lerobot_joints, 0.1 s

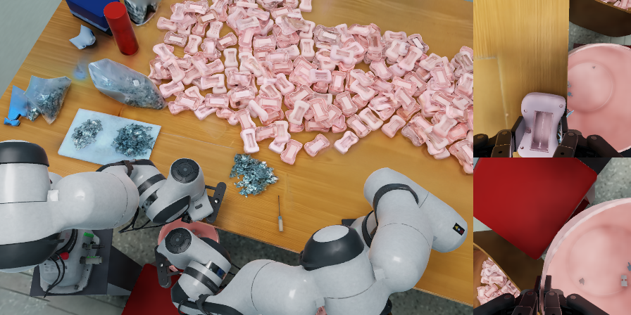R joints -41 -51 139 -113 61 138 -45, -84 90 -68, -8 -3 -100, 97 21 -9, 7. L joints 40 -18 -124 -153 -38 157 59, 101 86 19, 1 1 -100, -95 31 0, 47. Camera -264 -29 1292, 39 -2 -92, -2 -100 1
{"right_j1.pos": -40.9, "right_j2.pos": -51.3, "right_j3.pos": 139.0, "right_j4.pos": -113.3, "right_j5.pos": 61.0, "right_j6.pos": 137.6, "right_j7.pos": -45.1, "right_grip.pos": 8, "left_j1.pos": 40.3, "left_j2.pos": -17.6, "left_j3.pos": -124.0, "left_j4.pos": -152.8, "left_j5.pos": -37.9, "left_j6.pos": 157.3, "left_j7.pos": 58.7, "left_grip.pos": 52}

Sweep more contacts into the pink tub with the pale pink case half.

{"right_j1.pos": -40.9, "right_j2.pos": -51.3, "right_j3.pos": 139.0, "right_j4.pos": -113.3, "right_j5.pos": 61.0, "right_j6.pos": 137.6, "right_j7.pos": -45.0, "right_grip.pos": 0, "left_j1.pos": 35.2, "left_j2.pos": -14.5, "left_j3.pos": -120.5, "left_j4.pos": -156.1, "left_j5.pos": -35.4, "left_j6.pos": 159.2, "left_j7.pos": 55.6, "left_grip.pos": 53}
